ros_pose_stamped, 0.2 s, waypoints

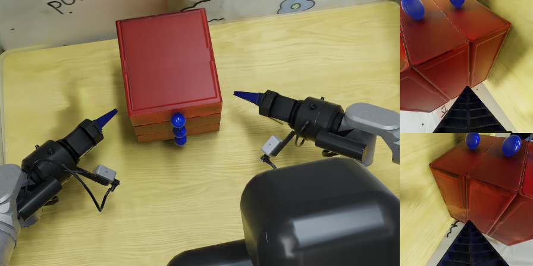R 429 -58 106, 53 74 -42, 3 47 88, 0. L 445 217 103, 53 -76 -39, 2 47 -88, 0. Camera 48 109 1266, 26 -6 -96, -21 -98 0
right_pose: {position: {x: 0.4288, y: -0.0579, z: 0.1057}, orientation: {x: 0.153, y: 0.827, z: 0.489, w: 0.230}}
right_gripper: {position: 0.0000}
left_pose: {position: {x: 0.4449, y: 0.2172, z: 0.1026}, orientation: {x: -0.132, y: 0.822, z: -0.500, w: 0.239}}
left_gripper: {position: 0.0000}

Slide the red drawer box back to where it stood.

right_pose: {position: {x: 0.4322, y: -0.0484, z: 0.1065}, orientation: {x: 0.152, y: 0.827, z: 0.488, w: 0.235}}
left_pose: {position: {x: 0.4452, y: 0.2113, z: 0.1033}, orientation: {x: -0.134, y: 0.822, z: -0.499, w: 0.240}}
